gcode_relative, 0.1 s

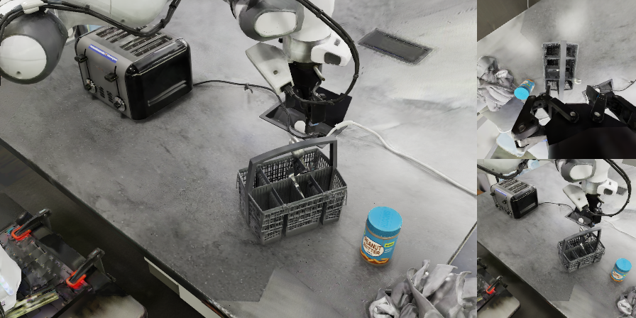R 588 -401 283, 3 1 -100, 48 88 2, 88. Camera -189 -855 978, 58 46 -67, 62 -78 0

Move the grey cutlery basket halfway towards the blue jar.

G91 G1 X0.0 Y0.0 Z0.0 A0.0 B0.0 C0.0 S87.9
